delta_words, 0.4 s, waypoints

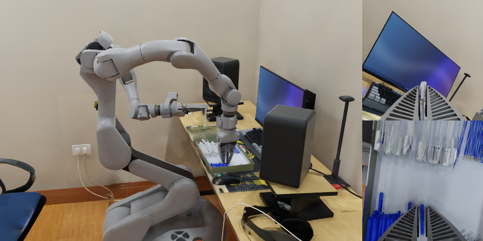R 212 804 1629, -2 100 3, 94 0 33, 14. L 127 626 1919, 98 -11 -14, -18 -57 -80, 11. Camera 819, 0 34 94, 100 0 0

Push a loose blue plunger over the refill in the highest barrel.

R down 2 tipaway 0 close 14 L right 0 tipaway 0 close 11
